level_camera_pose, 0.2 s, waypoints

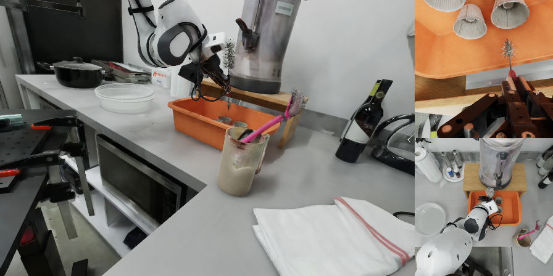R 96 122 734, 63 67 39, -50 -2 86, 9. Camera 299, 6 42 91, 99 -14 0
R524531434563567539450498586009

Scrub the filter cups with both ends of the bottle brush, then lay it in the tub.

R523530422558572538449495586000
